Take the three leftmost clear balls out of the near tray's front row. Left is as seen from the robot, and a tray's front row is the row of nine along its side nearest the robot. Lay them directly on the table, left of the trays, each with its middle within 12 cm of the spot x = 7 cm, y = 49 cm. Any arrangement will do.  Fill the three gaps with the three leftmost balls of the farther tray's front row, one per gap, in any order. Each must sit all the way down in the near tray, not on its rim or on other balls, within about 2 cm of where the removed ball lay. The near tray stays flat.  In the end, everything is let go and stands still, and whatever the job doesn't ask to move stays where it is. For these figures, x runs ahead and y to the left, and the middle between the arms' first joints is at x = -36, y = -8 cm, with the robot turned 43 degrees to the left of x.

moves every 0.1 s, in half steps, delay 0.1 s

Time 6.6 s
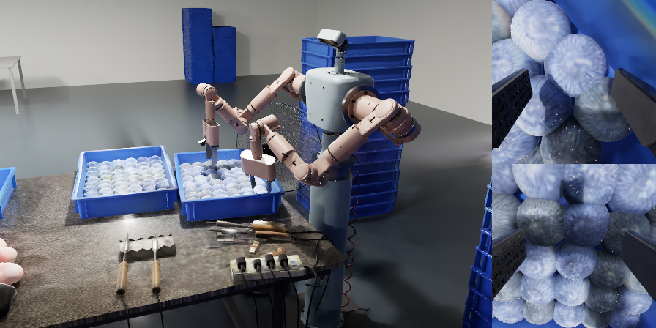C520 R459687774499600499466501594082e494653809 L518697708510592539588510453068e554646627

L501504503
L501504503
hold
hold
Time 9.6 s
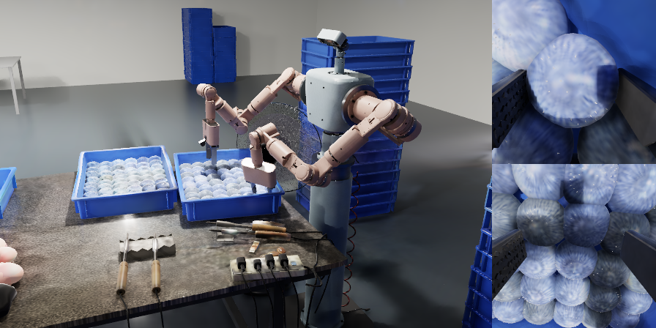C520 R459687774499600499466501594082e494653809 L519707713512592538587509452068e555648631

L500504500
L500506500
L500506500e507510505
L500504500
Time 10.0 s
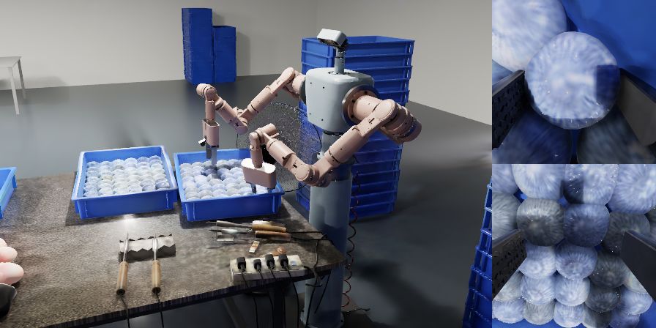C520 R459687774499600499466501594082e494653809 L519708713512592538588508452068e556648631

L500504500
L500504500
L500506500
L500506500
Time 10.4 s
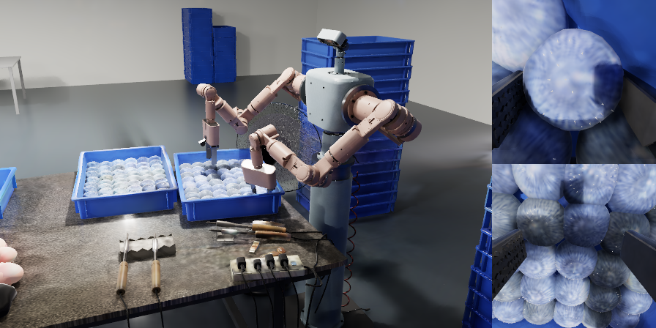C520 R459687774499600499466501594082e494653809 L519709713512592538588508453068e556649632

L500506500
L500504500
L500502500500500500495
L500500500500500500495
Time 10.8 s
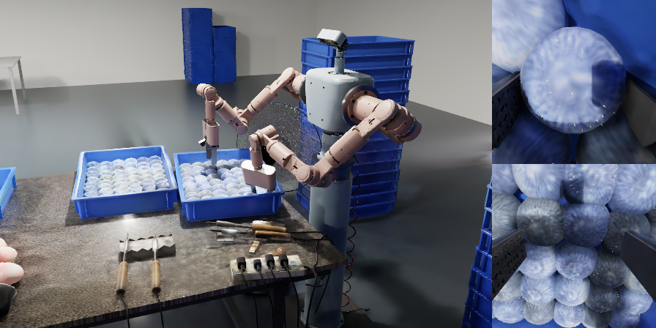C520 R459687774499600499466501594082e494653809 L519710713512592538588508453067e556649632

L498500499500500500492
L498502499500500500492
L500500500500500500492
L500500500500500500495
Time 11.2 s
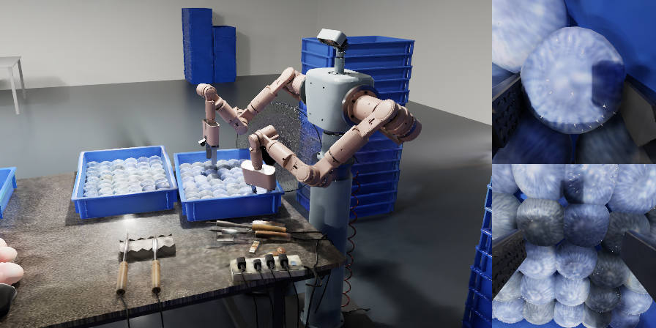C520 R459687774499600499466501594082e494653809 L519710713512592538588508453063e556649632

L500500500500500500495
L500500500500500500506
hold
hold
